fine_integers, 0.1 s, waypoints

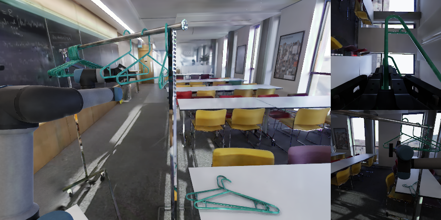R 507 348 659, 91 -41 -2, 3 1 100, 9. Camera 37 -504 723, 61 74 -28, 77 -64 -3
50705,34754,65940,13877,9170,8682,860

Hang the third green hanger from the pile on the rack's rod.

50838,34757,65314,13951,9222,8538,0
